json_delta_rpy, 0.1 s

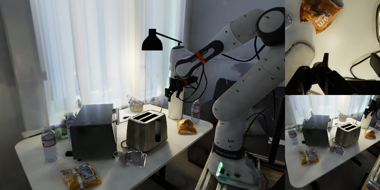R 360 -196 256, 16 -27 -95, 39 90 -19, 71. Camera -53 797 567, 53 -80 -26, -83 -55 0

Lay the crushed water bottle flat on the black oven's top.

{"arm": {"position": {"x": 7.6, "y": 24.5, "z": -0.2}, "rotation": {"roll": -0.6, "pitch": 0.9, "yaw": 3.3}, "grip": 0.91}}
